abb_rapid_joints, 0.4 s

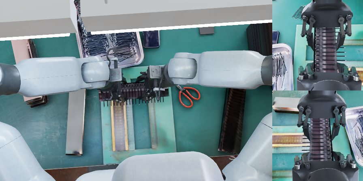R joints 48 54 -112 112 73 -19 -17, 369 -22 130, -1 45 -89, 100 1 0, 64. L joints -48 -64 110 -108 -75 26 14, 369 23 128, 0 -35 -94, -100 0 0, 64. Camera 115 3 1313, 21 -2 -98, -7 -100 0
T_ROB_R: MoveAbsJ [48.3,53.5,-111.7,111.8,72.5,-18.5,-16.6], vmax, fine, tool0;
T_ROB_R: g_MoveTo 64.2;
T_ROB_L: MoveAbsJ [-48.0,-64.5,110.0,-108.1,-75.3,26.1,13.5], vmax, fine, tool0;
T_ROB_L: g_MoveTo 64.2;

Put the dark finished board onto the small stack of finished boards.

T_ROB_R: MoveAbsJ [48.2,53.5,-111.8,111.8,72.4,-18.3,-16.6], vmax, fine, tool0;
T_ROB_R: g_MoveTo 45.1;
T_ROB_L: g_MoveTo 79.6;
